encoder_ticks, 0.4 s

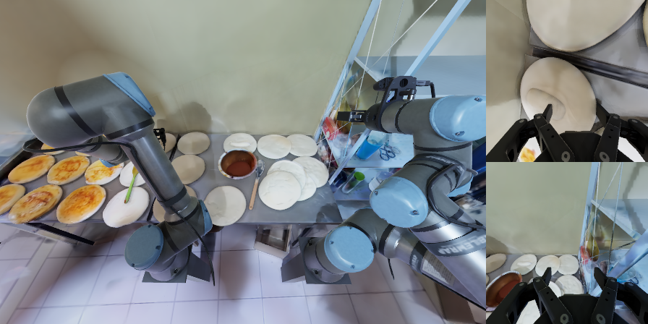R joints -59 -35 -135 -50 66 19, 373 -365 421, 83 0 -56, 0 -100 0, 88. L joints -54 -120 -115 -16 84 108, 596 542 15, 33 9 -94, -90 -27 -34, 88. Camera -111 1 771, 62 1 -78, 1 -100 -1
1382,1652,518,1478,2796,2269,88,1438,688,742,1869,3007,3281,88

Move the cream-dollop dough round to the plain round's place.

1382,1652,518,1478,2796,2269,88,1437,684,749,1866,3007,3280,88
